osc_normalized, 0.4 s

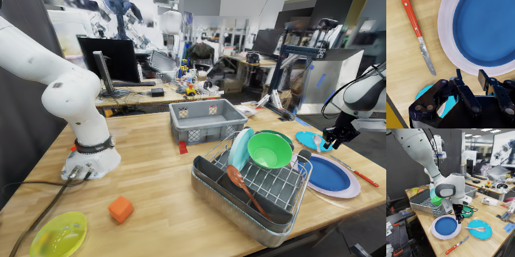R 516 -180 97, 1 1 -100, 29 96 1, 36. Camera 177 574 527, 80 -25 -55, -28 -96 3

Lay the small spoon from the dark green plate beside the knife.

[0.297, 0.227, -0.011, -0.007, -0.011, -0.225, 0.19]
